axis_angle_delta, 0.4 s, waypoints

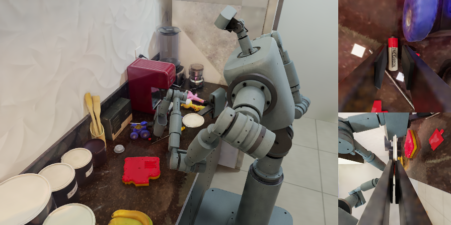R 241 -123 160, 42 90 -8, -3 -7 -100, 2. L 467 -7 17, 29 4 -95, 40 -91 9, 23. Camera -27 995 948, 31 -77 -56, -93 -37 0

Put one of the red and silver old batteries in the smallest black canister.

right position: 0.0 0.0 0.0; rotation: 0.82 -0.18 -0.55 0.1; gripper: 0.0
left position: 0.0 0.0 0.1; gripper: 0.0
